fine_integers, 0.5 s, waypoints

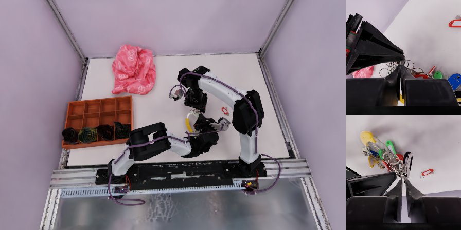R 284 -120 109, -4 -8 -100, 94 -34 -1, 9. L 258 -116 99, 96 -25 -11, -26 -68 -68, 2. Camera -177 47 947, 47 -2 -89, -5 -100 0
28415,-11991,10938,25363,17789,-1177,893,25759,-11566,9860,-18563,10279,-18380,178

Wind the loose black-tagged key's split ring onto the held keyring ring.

28517,-11733,11144,25939,18191,427,800,25795,-11438,9859,-19427,9704,-18878,0
